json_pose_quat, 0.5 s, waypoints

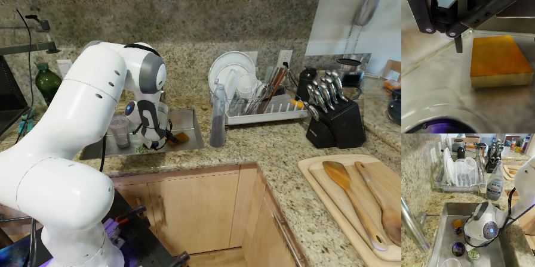R 586 418 36, 64 3 -77, -8 -99 -11, 88. Camera 9 -397 739, 57 59 -57, 72 -70 0
{"arm": {"position": [0.586, 0.418, 0.036], "rotation": [0.036, -0.938, 0.057, -0.339], "gripper": 0.088}}

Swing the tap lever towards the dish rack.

{"arm": {"position": [0.584, 0.441, 0.183], "rotation": [0.088, -0.935, -0.203, -0.277], "gripper": 0.089}}
